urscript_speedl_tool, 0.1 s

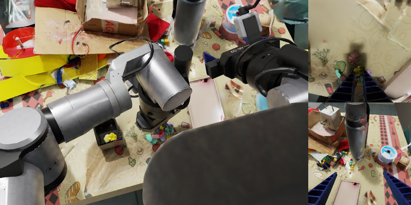R 168 657 393, -33 59 74, 91 0 41, 103. L 17 821 251, 0 100 0, 79 0 61, 16. Camera 836, 0 93 36, 100 0 0

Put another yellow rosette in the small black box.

speedl(in_tool([0.000, 0.000, 0.000, 0.00, 0.00, 0.00]), a=5) # right
rq_move(0) # right
speedl(in_tool([-0.001, -0.007, -0.150, 0.00, 0.00, 0.00]), a=5) # left
rq_move(255) # left
